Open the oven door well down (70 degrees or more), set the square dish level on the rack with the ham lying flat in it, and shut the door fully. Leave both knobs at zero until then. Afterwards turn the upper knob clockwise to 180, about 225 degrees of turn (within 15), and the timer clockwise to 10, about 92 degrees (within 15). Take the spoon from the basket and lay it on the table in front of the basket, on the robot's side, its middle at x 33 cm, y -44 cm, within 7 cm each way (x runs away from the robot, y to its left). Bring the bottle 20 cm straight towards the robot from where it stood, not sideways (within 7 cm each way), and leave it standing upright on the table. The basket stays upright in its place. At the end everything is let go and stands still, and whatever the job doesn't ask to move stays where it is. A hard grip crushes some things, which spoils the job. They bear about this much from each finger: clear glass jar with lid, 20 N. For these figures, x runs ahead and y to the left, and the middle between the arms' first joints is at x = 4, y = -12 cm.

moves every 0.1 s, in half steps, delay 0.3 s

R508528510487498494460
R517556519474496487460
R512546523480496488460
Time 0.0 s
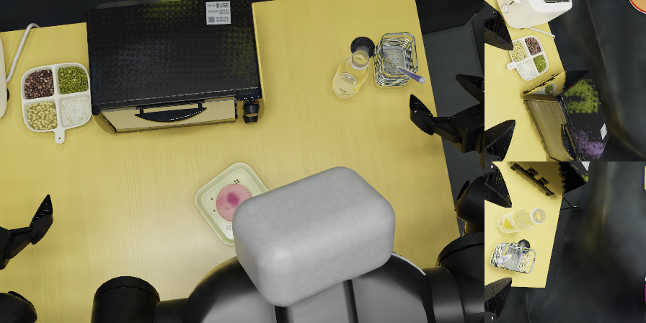C579 R587766343466558574592502540093e593756225 L401762293522557579596504471092e448747188

R510544522482496488473
R513550519478496488488
R514546521478496488495
R508524514489498492500
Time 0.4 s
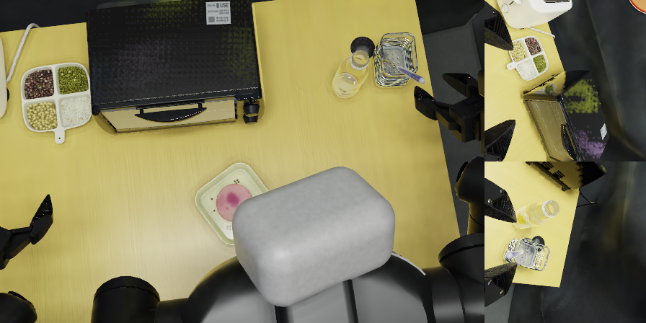C579 R590776346470571563591502541050e604754235 L401762293522557579596504471092e448747188

R504520511491498494500
R506524509489498494500
R508524512489498494500
R504520509491498496500
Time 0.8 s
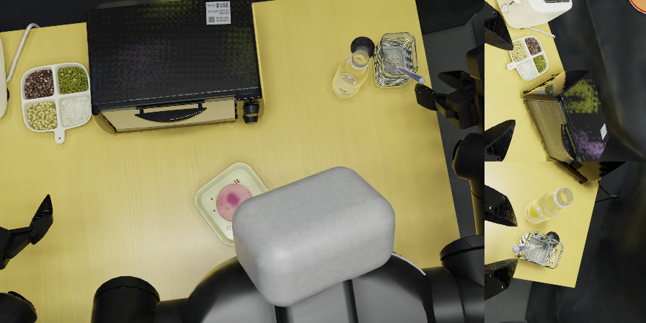C579 R592783348474580555590501543045e611752244 L401762293522557579596504471092e448747188

R503516507493498497500
R501512504494500497500e495502517
R501512504494500497500
R497514504
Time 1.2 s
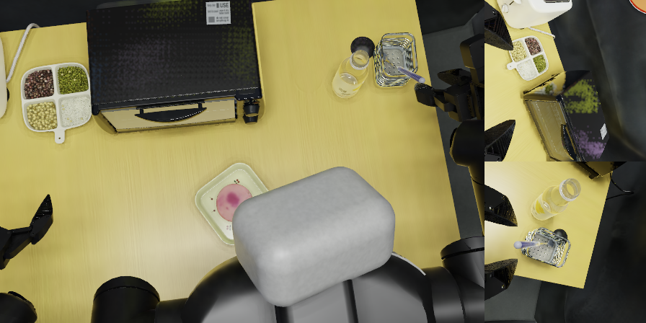C579 R594787350476584549590500544045e614750248 L401762293522557579596504471092e448747188

R501512504494500497500
R501510504
R495508503
hold
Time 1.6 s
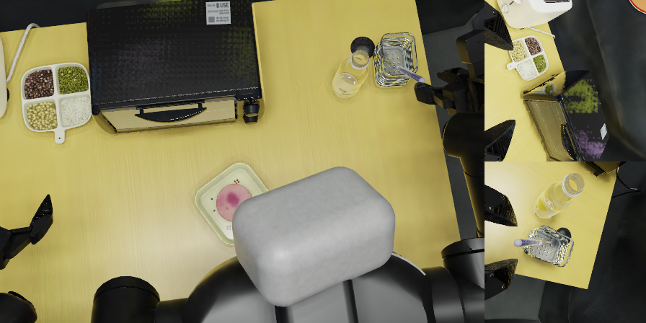C579 R595789351478586546590500544045e612751251 L401762293522557579596504471092e448747188

hold
hold
hold
R497514507500498500487
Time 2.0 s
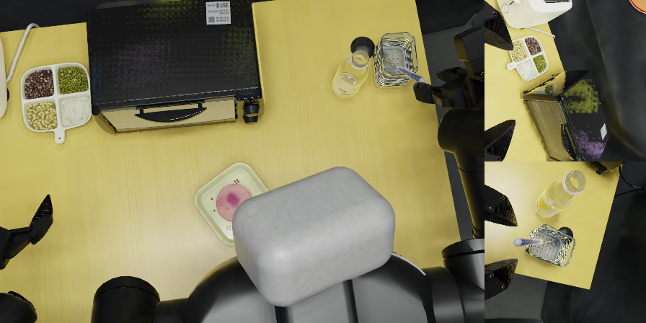C579 R594790351478586545590500544045e611752253 L401762293522557579596504471092e448747188

R493528515500498500487
R491534517498498502489
R489534516498498502495
R489534516e460516505
R487534516e457518502
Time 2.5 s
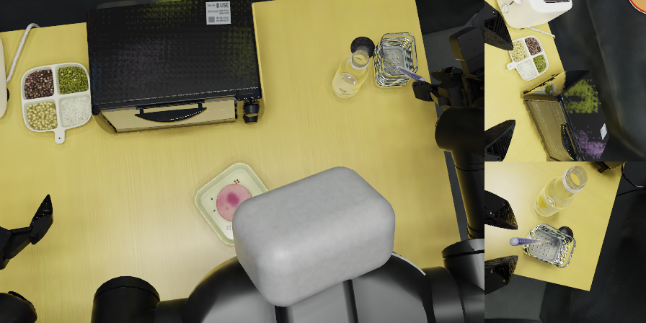C579 R593794353478587545589500545034e608753253 L401762293522557579596504471092e448747188

R490522508500500502468
R499506504500500500468
R502498500500500500477
R502500500500500500488
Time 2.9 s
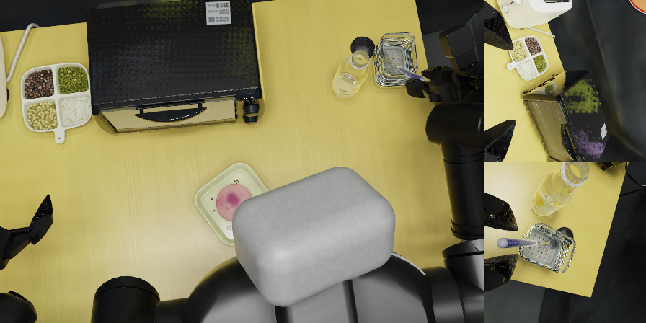C579 R591800356477587544589500546028e603755254 L401762293522557579596504471092e448747188

R502500500500500500488
R502500500500500500488
R506482491
R509466483
R512444482506500501490
R510434481508500501490
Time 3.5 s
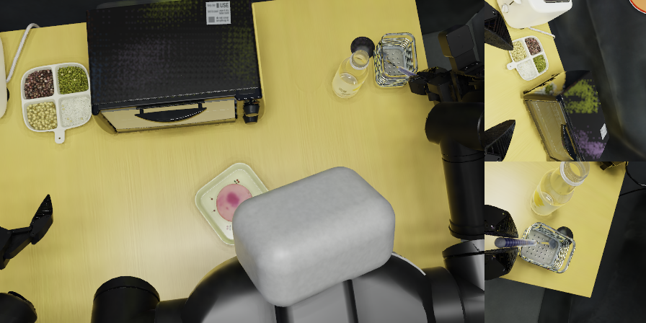C579 R591799355477587544589501546013e603755253 L401762293522557579596504471092e448747188

R512422480511500504490
R512416482513500505490e510496481
R512414480513500506490e509498483
R508416481515500507490
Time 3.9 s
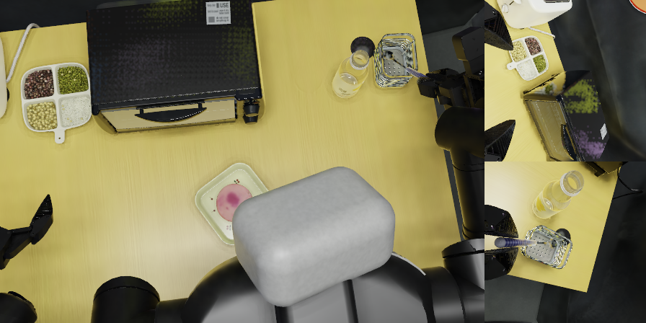C579 R593789352475585547589500546013e608753252 L401762293522557579596504471092e448747188

R510448490509500504490
R505482497
hold
hold
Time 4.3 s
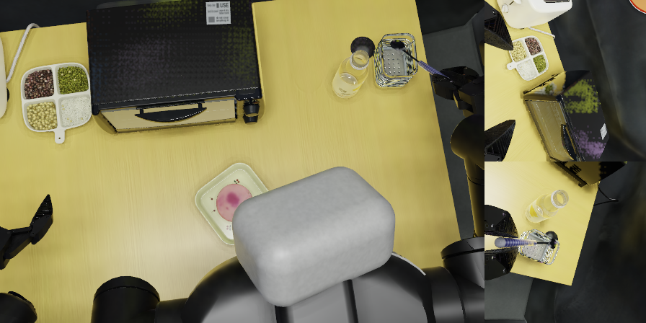C579 R595773349472579554589500546013e610752249 L401762293522557579596504471092e448747188

hold
R497514473509506504490
R493526448517512505490
R492532433517514509490
R496530434519514510490
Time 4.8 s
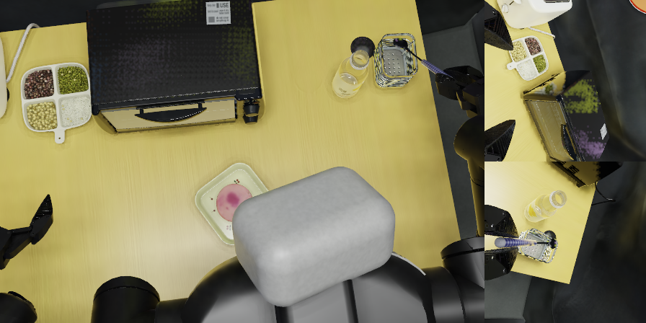C579 R596772348472578556589499546013e608753246 L401762293522557579596504471092e448747188

R499532431519516510490
R503532429517516509490
R506534426517514505490e535394325
R505542418517516505490e531372335
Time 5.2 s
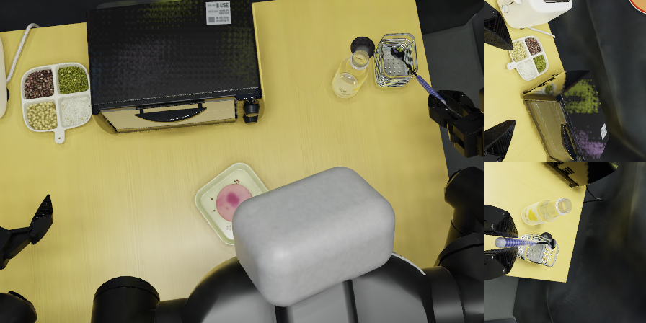C579 R593778336473566570593499537013e587753218 L401762293522557579596504471092e448747188

R508548416511514506490e522380372
R502562423507512507490
R495562438511510506490
R494564444511510506490e504452466
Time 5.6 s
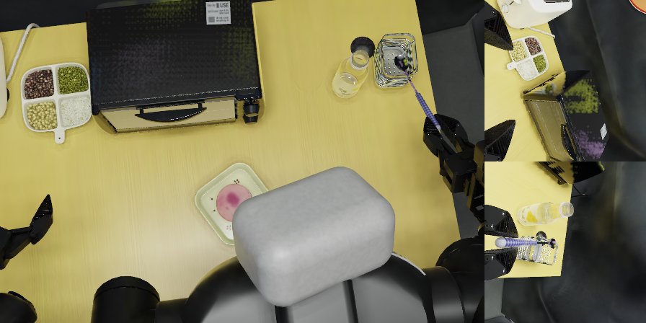C579 R593783324477553582596498528013e589737191 L401762293522557579596504471092e448747188

R497570453507508505490e509476485
R495576462507506505490
R495570471507508503490
R497570475507508503490e509518516
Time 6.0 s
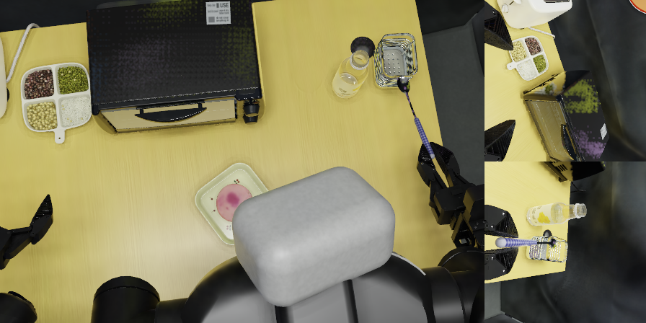C579 R593792316481545587598499522013e589726182 L401762293522557579596504471092e448747188

R496570479508506501490e522524522
R496572479506504501490
R495570481507504503490
R497568483507506503490e509540538
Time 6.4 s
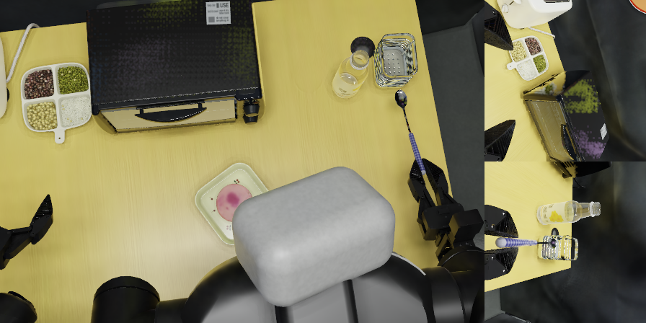C579 R592807310485538591599499517013e589730184 L401762293522557579596504471092e448747188

R497566483506506501490e519536540
R496542491
R495534495
R498528500504500501490e523520529
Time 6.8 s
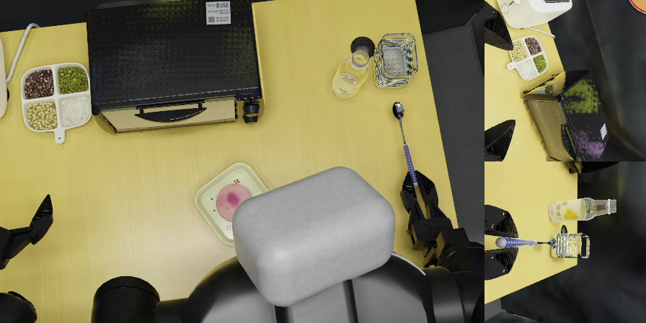C579 R592819306488532594599499513013e591736190 L401762293522557579596504471092e448747188

R498532498e531518532
R496524497
R496516499
R500514502e525506519
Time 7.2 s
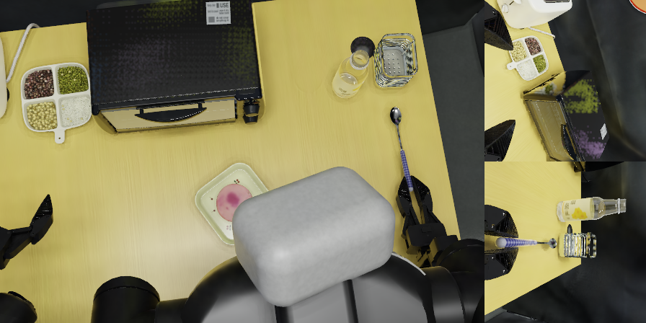C579 R592826305488531594599499513013e594740195 L401762293522557579596504471092e448747188

R498514502e532506522
R494512499
R492514499
R498514498
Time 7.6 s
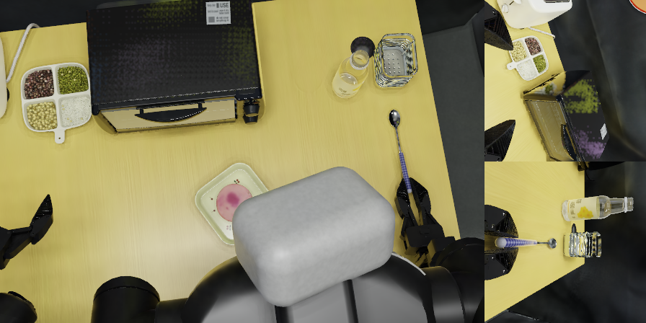C579 R592828305488531594599499512013e597742199 L401762293522557579596504471092e448747188

R498516498e519506518
R496512497e525502517
R496508497498500500528
R496504497498500502528
